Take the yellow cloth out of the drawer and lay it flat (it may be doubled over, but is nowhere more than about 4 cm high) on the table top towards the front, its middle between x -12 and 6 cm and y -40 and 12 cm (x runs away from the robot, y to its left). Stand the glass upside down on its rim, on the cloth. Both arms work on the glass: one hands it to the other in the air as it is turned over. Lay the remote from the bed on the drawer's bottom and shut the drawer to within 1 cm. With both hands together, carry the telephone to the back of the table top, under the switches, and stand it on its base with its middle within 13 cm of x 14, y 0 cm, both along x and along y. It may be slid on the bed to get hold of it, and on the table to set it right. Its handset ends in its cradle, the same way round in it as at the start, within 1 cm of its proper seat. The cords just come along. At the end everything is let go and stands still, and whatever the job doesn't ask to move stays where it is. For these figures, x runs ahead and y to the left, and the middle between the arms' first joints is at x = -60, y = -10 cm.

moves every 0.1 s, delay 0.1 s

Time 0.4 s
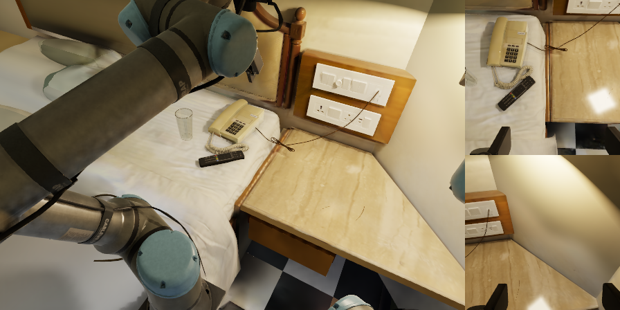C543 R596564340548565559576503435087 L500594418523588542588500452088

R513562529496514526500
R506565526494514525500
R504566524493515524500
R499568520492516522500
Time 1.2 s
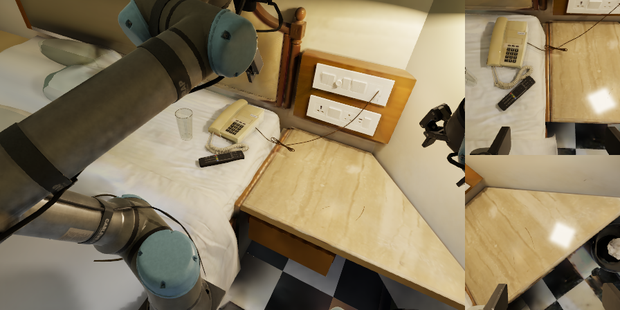C543 R597614357518594529532523408087 L500594418523588542588500452088

R483568503486518516500
R480567499485519513500
R479566496484519512500
R479563495488522509500
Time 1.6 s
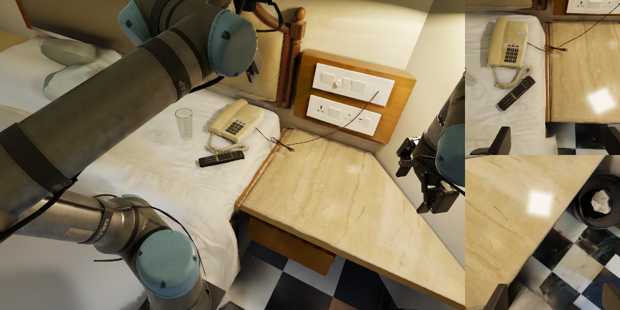C543 R592635357506599512509511401087 L500594418523588542588500452088

R482561496491523508500
R484562500497529505500
R486566503501533505500
R486569505503537503500
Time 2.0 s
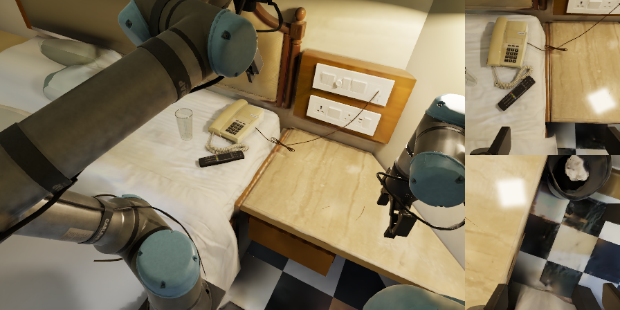C543 R585658356498600502477501403087 L500594418523588542588500452088

R487569505504537504500
R486569505503537504500
R486568505504536504500
R486569505503536504500
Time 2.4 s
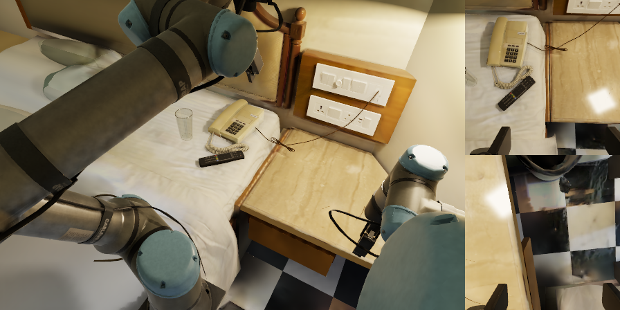C543 R580683358496600508436503423087 L500594418523588542588500452088

R487569505503536504500
R487570505503536504500
R487569505503535504500
R488570506505529504500
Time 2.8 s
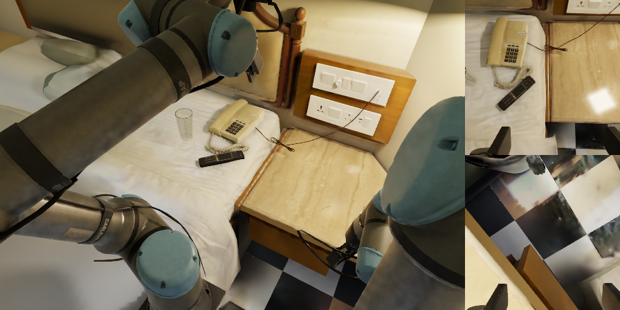C543 R576707360496599514409502459087 L500594418523588542588500452088

R490570507506523504500
R492571509508514503500
R493571510509508503500
R497568513513502502500
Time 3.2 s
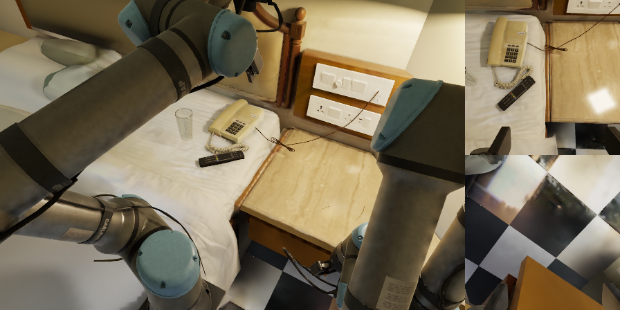C543 R572732363497597523401500485087 L500594418523588542588500452088

R499565514515500503500
R503553518520499503500
R506544521524499504500
R508533522526498504500
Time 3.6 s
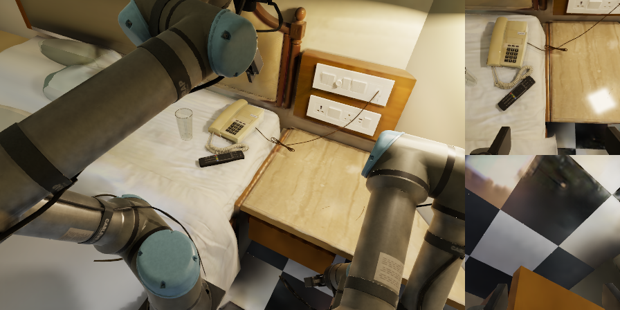C543 R572754369494590543401500486087 L500594418523588542588500452088

R509530521525498504500
R506521516518498503500
R505514510512499502500
R502505504505499501500
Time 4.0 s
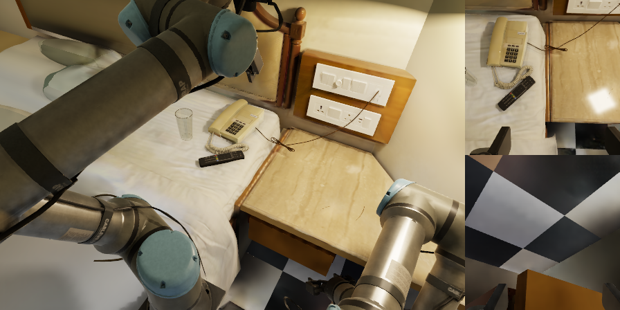C543 R575764377488573567401500483087 L500594418523588542588500452088

R501502502
hold
hold
hold
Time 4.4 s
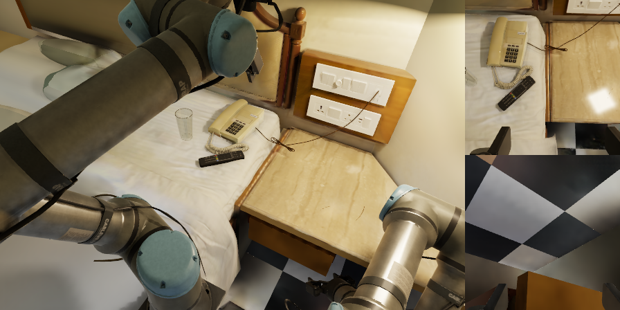C543 R575765377488572568401500483087 L500594418523588542588500452088

hold
R499501510
R498503520
R496502525
R496502521
